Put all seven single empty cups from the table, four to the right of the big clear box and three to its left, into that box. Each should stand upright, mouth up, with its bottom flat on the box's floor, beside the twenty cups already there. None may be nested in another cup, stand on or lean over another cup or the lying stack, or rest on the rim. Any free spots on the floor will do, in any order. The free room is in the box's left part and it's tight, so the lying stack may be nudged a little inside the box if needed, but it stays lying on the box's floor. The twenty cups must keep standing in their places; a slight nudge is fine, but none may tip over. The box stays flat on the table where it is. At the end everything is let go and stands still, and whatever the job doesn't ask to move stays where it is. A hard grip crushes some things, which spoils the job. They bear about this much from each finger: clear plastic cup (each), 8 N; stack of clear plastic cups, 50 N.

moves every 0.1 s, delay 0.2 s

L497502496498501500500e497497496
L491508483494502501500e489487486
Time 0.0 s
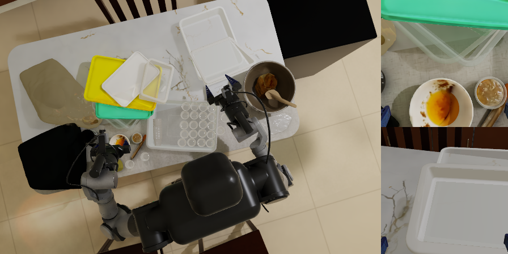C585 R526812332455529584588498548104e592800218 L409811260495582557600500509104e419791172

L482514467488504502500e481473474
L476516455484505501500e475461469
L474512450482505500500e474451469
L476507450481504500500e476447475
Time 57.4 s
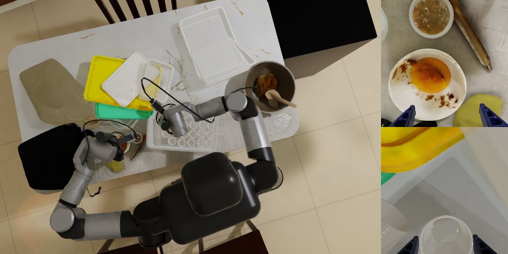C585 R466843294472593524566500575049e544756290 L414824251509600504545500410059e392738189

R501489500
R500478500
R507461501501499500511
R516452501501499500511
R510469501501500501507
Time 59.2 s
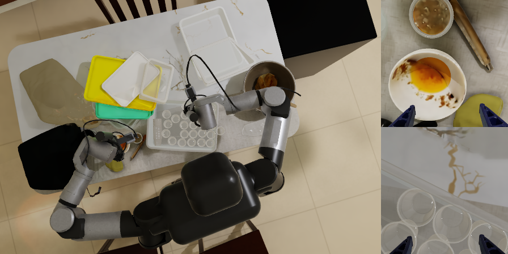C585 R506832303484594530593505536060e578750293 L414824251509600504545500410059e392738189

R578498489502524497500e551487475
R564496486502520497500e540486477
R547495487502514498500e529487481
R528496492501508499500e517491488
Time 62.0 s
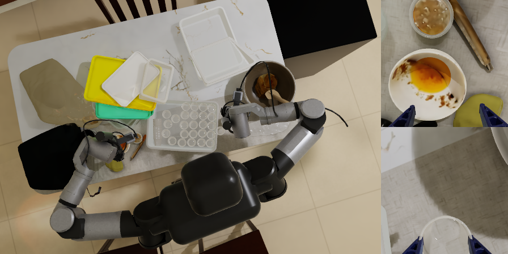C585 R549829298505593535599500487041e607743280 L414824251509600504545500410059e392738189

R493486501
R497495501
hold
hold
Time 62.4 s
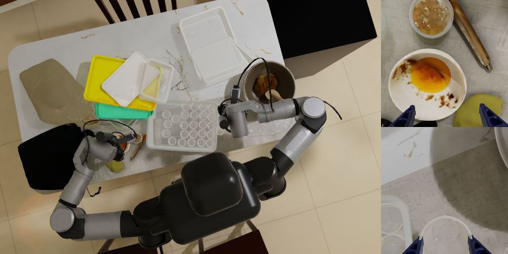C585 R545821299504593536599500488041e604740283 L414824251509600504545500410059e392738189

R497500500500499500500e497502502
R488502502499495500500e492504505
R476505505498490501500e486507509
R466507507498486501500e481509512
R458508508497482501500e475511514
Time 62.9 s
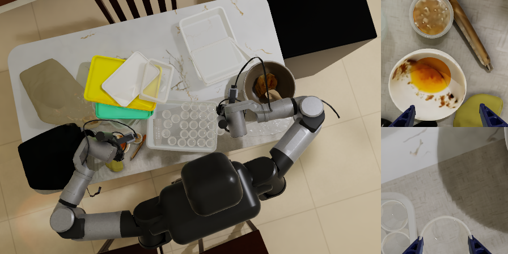C585 R541821300502593536600500493041e602741284 L414824251509600504545500410059e392738189

R450509508497478502500e470511514
R445508508498477502500e466510514
R442508506499475502500e461509514
R440507505501474501500e459507512
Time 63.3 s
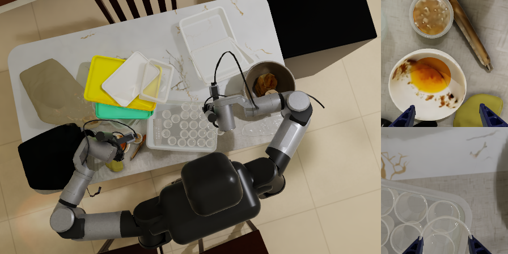C585 R523825302491595531598503522041e591746289 L414824251509600504545500410059e392738189

R442506503502474501500e458505510
R444504500502475501500e459503507
R450504500503477500500e461502504
R455503499504479500500e464501502
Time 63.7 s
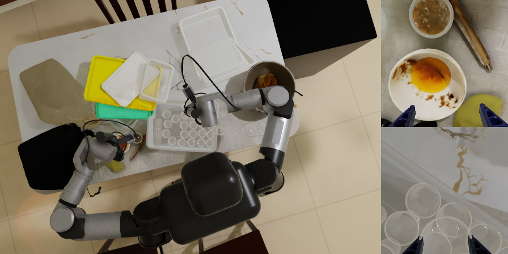C585 R498828303478594525582504557041e575749294 L414824251509600504545500410059e392738189

R463502498503483500500e471500501
R473501498503488500500e478499500
R484500500502493500500e487499500
R494500501501497500500e495500500
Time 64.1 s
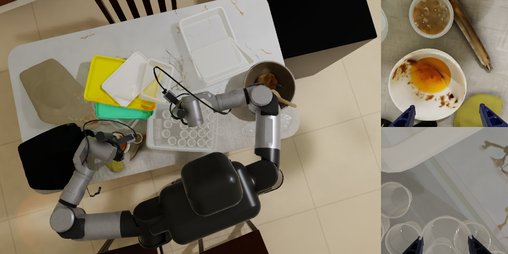C585 R481829302471593522563501578041e562749295 L414824251509600504545500410059e392738189

hold
hold
hold
hold
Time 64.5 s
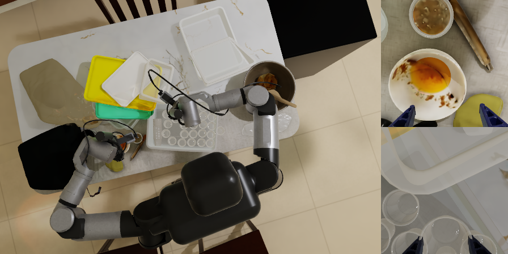C585 R478829302470593522559500580041e559749295 L414824251509600504545500410059e392738189

R500510500
R500522500
R502529499
R502528499
R501522500
R501516500
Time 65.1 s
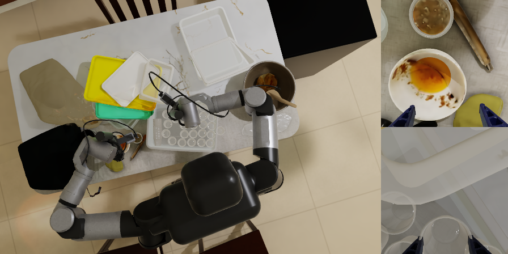C585 R478837302469593522559500581041e559753294 L414824251509600504545500410059e392738189

R501510500
R501506500
R500503500500500499509
R500501500500500499509
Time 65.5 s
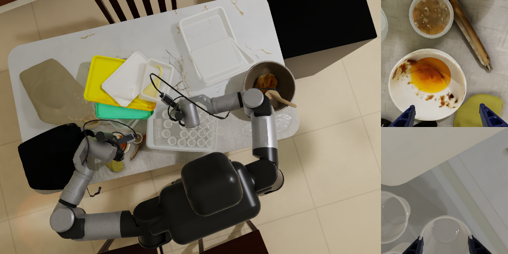C585 R478843302470593522559500581041e558756293 L414824251509600504545500410059e392738189

R501500500500500500506
hold
hold
hold
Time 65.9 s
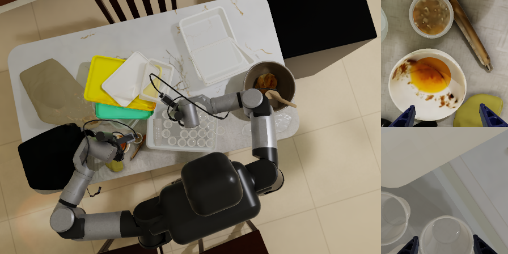C585 R478843302470593522559500581049e558757293 L414824251509600504545500410059e392738189

R500489499
R500478500
R502474499500500500511
R506476497500500500511
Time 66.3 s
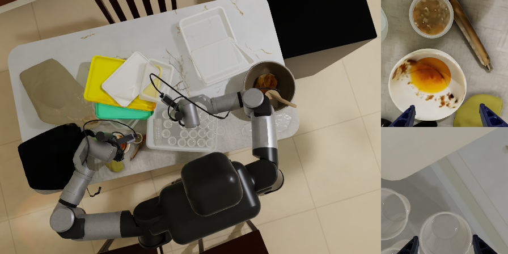C585 R478841302470593522559500581049e558756293 L414824251509600504545500410059e392738189

R504486498500500501506
R500495500
hold
hold
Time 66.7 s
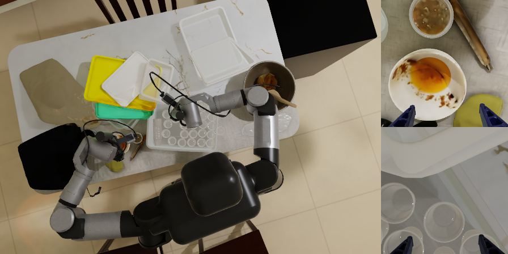C585 R480833301470593522558500581059e561751294 L414824251509600504545500410059e392738189

hold
R506500497499499499500e504501500
R522502490498494497500e517502500
R543503480497488494500e534504498
R561503471496483492500e547505495
R571500463496480491500e554503490
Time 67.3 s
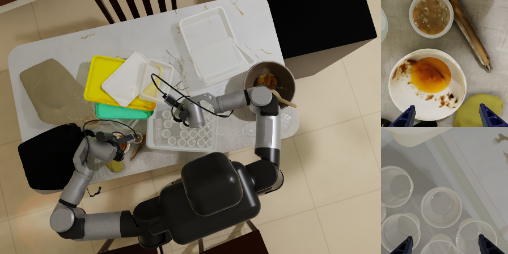C585 R486834298471594518554500584059e566752294 L414824251509600504545500410059e392738189

R577497458496478490500e556500486
R575494456496476490500e553496483
R568492460497478491500e545493482
R553493467498483492500e534492484
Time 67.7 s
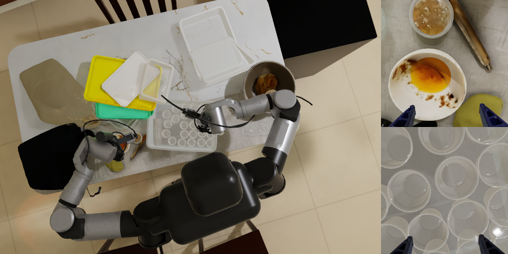C585 R516834284481598506526499597059e587752290 L414824251509600504545500410059e392738189

R532495478498489495500e519495490
R512497491499495498500e508497496
R503499499
hold
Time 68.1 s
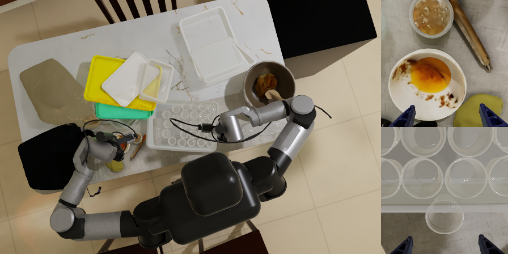C585 R535831273490600500506500600059e599750285 L414824251509600504545500410059e392738189

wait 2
R500515500
R500530500
R501525497
R502517498
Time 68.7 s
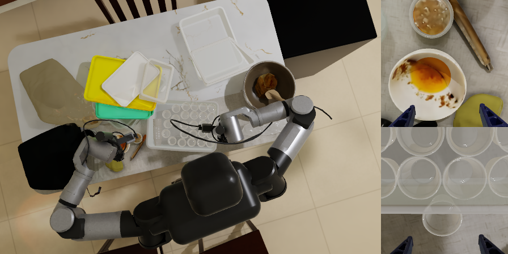C585 R535835273490599501505499600059e600751284 L414824251509600504545500410059e392738189

R500516500
R500514499
R500510499
R499505500500500501479
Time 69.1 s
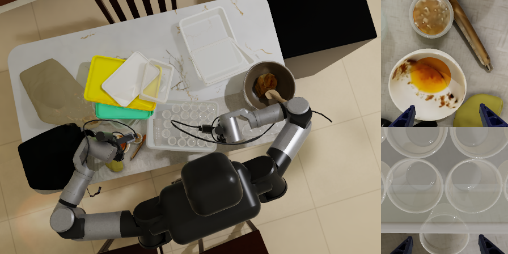C585 R535842273490600501505500600059e599756283 L414824251509600504545500410059e392738189

R500502499500500500479
R500501500500500500488
hold
hold
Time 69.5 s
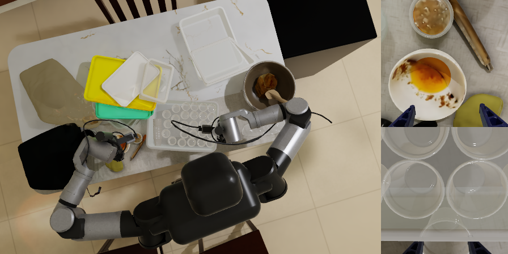C585 R535844273490600501505500600041e600757282 L414824251509600504545500410059e392738189

hold
R509497499
R518494499
R514477499
R503461499
R497449503
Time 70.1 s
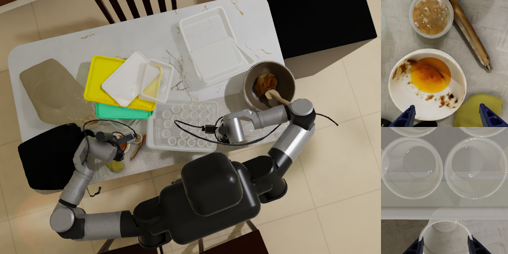C585 R539842272490600500506500600041e603753281 L414824251509600504545500410059e392738189

R498445503
R498466504
R498490504
hold
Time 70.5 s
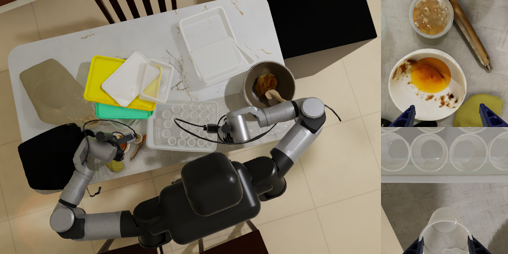C585 R540823272490600500505501600041e605742282 L414824251509600504545500410059e392738189

hold
R496500502e497501502
R483502506499503501500e487506508
R466505510497507503500e474513515
R451507513497510504500e461516520
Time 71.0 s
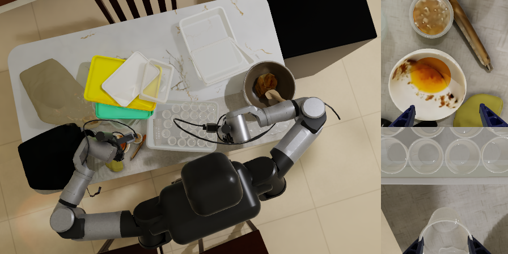C585 R538822273490599500505500600041e603742284 L414824251509600504545500410059e392738189

R439507513497511503500e448516523
R432507510497511502500e436513522
R431507506498511500500e429508516
R432507501499510498500e426503510
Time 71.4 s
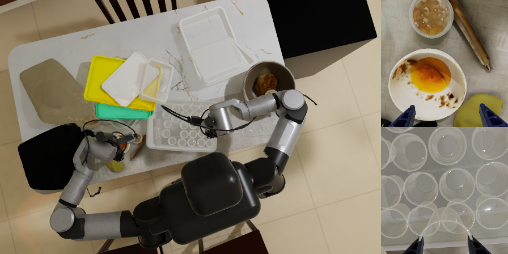C585 R516825277485599497519505598041e585747291 L414824251509600504545500410059e392738189

R437506497501509497500e426499502
R445505495503508496500e432495496
R455504494504506496500e443494491
R467503495504505497500e458494490
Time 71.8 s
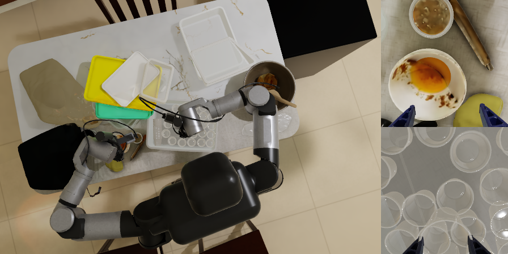C585 R489828276487599499533505594041e557749294 L414824251509600504545500410059e392738189

R482502497503504498500e476496493
R493501500e491498497
hold
hold
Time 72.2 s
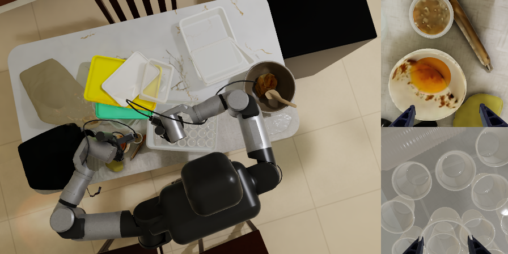C585 R478829274491600504538500592041e541747291 L414824251509600504545500410059e392738189

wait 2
R500511499
R500522499
R501528499
R501527500
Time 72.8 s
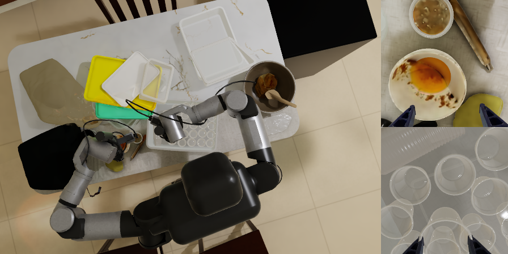C585 R477832274491599505539499592041e540748291 L414824251509600504545500410059e392738189

R501522500
R501516499
R500509500
R500506500
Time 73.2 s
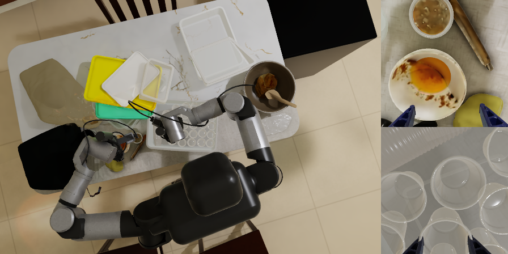C585 R478841274491600504539499592041e540753289 L414824251509600504545500410059e392738189

R500503500500499500510
R500501499499499500510
R500500499499499501506
hold
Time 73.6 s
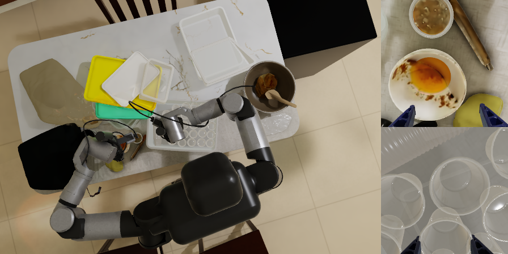C585 R478843274491600504539500592046e540755289 L414824251509600504545500410059e392738189

hold
hold
R500489500
R500478500
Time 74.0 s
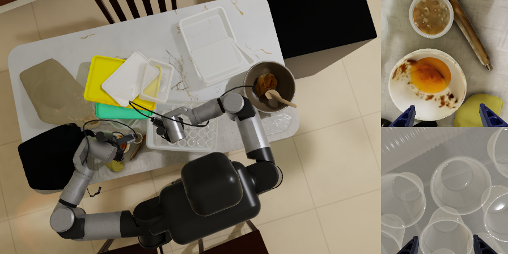C585 R478844274491600504539500592049e540754289 L414824251509600504545500410059e392738189

R502474502501500500511
R506477502501500500511
R505487501500500500506
R502496500
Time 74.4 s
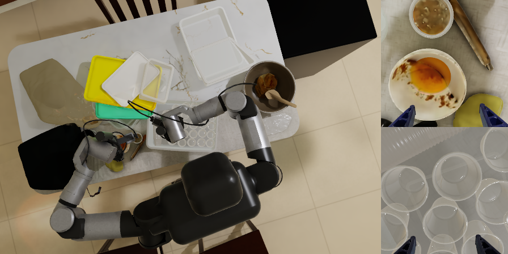C585 R479836274491600504538500592056e541751290 L414824251509600504545500410059e392738189

hold
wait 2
R503499501499501500500e505501501
R512497502497501501500e518505504
R524494504495501503500e536511507
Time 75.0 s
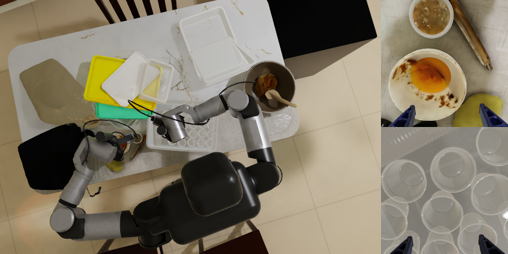C585 R479834274491599504538500592059e544750291 L414824251509600504545500410059e392738189

R536492507494501504500e552515506
R547491510495501504500e563516502
R556490513497501503500e569513496
R564490514500501502500e572509489
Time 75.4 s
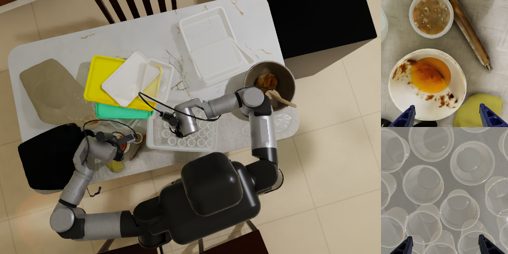C585 R491831277487599497540508591059e559754293 L414824251509600504545500410059e392738189

R568490514503500500500e569503483
R567490510504499497500e561497480
R560491507505498496500e550493480
R547493504505498496500e537491483
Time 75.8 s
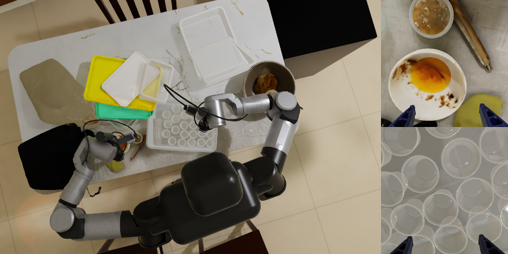C585 R518827284486599499541507591059e587756289 L414824251509600504545500410059e392738189

R529495501503499497500e522494489
R511498500e508498495
hold
hold
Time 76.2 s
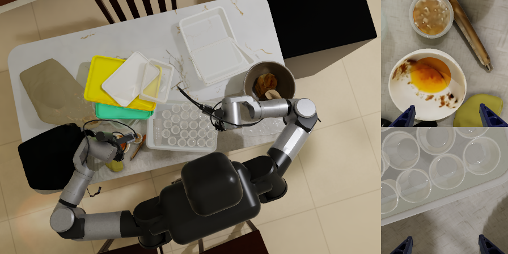C585 R534824285491600504539500592059e600754283 L414824251509600504545500410059e392738189

hold
hold
hold
hold
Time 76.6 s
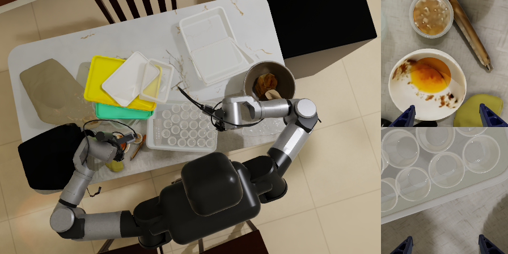C585 R535824285491600504539500592059e601754283 L414824251509600504545500410059e392738189

hold
hold
hold
hold
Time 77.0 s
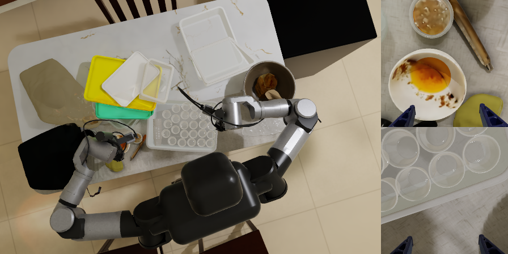C585 R535824285491600504539500592059e601754283 L414824251509600504545500410059e392738189

hold
hold
hold
hold
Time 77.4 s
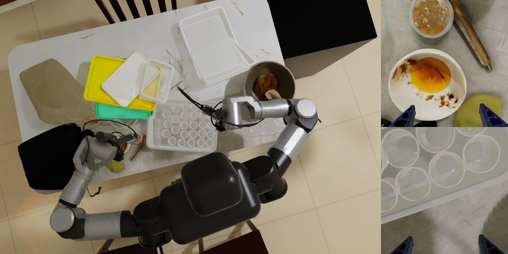C585 R535824285491600504539500592059e601754283 L414824251509600504545500410059e392738189

done
